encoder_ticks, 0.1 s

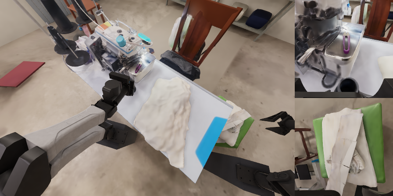R joints -40 136 81 -24 -20 2, 344 -617 -104, 35 14 -92, -59 -73 -34, 74. L joints -9 57 11 25 -5 -1, 300 367 76, 93 -6 -36, -7 -100 0, 46. Camera 33 181 586, 38 10 -92, 26 -96 0
1588,3598,2974,1774,1824,2074,74,1949,2701,2178,2331,1996,2031,46

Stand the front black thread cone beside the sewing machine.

1588,3598,2974,1774,1824,2074,74,1942,2723,2147,2358,1981,2019,36
